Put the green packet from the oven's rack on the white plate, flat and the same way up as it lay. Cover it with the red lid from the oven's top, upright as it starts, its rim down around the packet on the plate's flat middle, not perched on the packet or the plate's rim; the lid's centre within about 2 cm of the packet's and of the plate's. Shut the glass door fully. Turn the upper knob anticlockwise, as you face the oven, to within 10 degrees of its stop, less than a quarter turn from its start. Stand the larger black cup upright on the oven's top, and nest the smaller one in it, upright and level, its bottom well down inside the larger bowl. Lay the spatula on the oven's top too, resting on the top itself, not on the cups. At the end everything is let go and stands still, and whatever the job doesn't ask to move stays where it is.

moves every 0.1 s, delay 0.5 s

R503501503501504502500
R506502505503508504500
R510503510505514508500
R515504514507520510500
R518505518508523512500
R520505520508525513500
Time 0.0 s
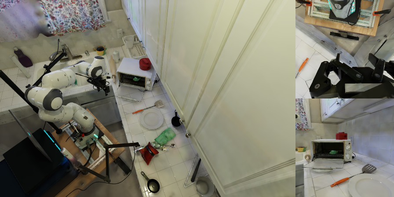C554 R401784467491596475416506554088e357682381

R521504522507525513500
R521503523507526513500
R522502524507526513500
R523501524507526513500
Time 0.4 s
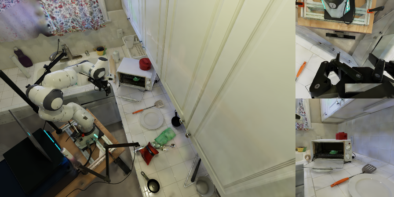C554 R403785469482596481423498563088e359681382

R523501524507525513500
R524501523507525513500
R525502523507526513500
R526502522507526514500
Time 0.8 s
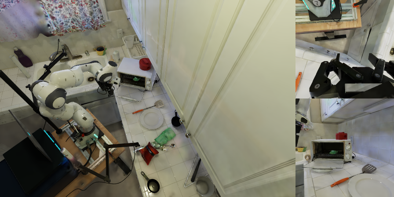C554 R408787473466594495441483579088e363680386

R526502522507526514500
R527502522506525513500
R527502522506525513500
R527501521506525513500
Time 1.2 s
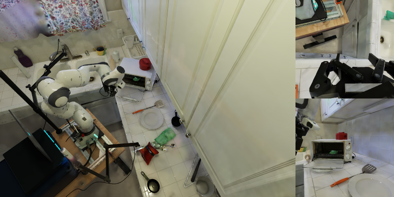C554 R413788478455588512465470589088e368679390

R528501521506526513500
R529502520506526514500
R529502519506526514500
R529503518506525514500
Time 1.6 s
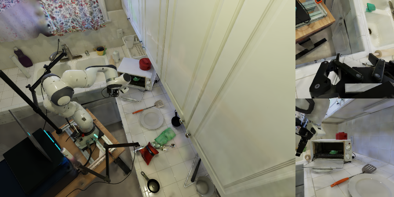C554 R419789484448580531492460591088e373678394

R529504517506525514500
R529504517505525514500
R528504516505525514500
R528504515505526514500
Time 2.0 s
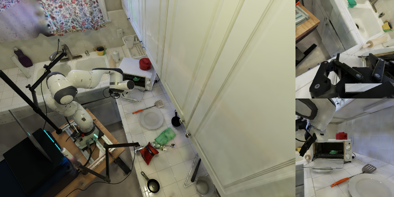C554 R425790489448570549520454586088e377678397

R528504514505526514500
R528504513505526514500
R528504512506525514500
R528504511506525514500
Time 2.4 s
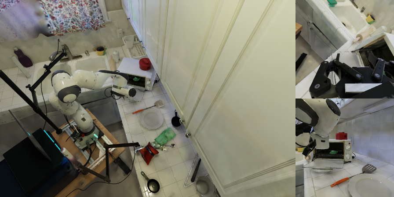C554 R432790494453559566546453575088e382678400

R528504511506525514500
R528504511505525515500
R528504511505525515500
R528504511506524515500
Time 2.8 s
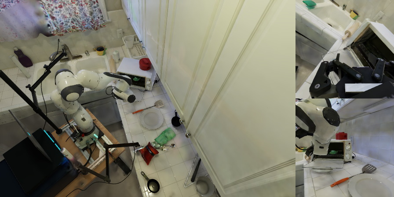C554 R440791499464548580569456557088e385679403

R527505512506524515500
R526505512506524515500
R524506512505522514500
R520505511504520513500
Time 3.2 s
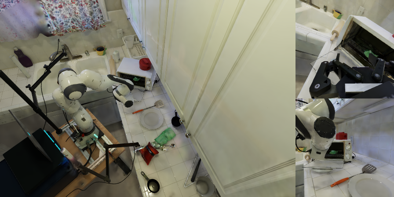C554 R447792503480538590586463535088e388679406

R517504510503517512500
R511503507502511509500
R509502506502509507500
R509501505502509507500
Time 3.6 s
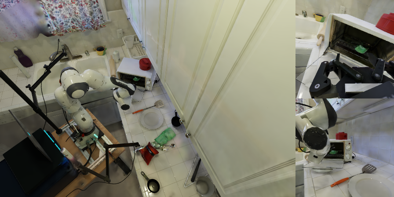C554 R456792506498529596596474510088e391680409

R510501506502509507500
R509502506501509507500
R509502506501508507500
R509502507501508507500
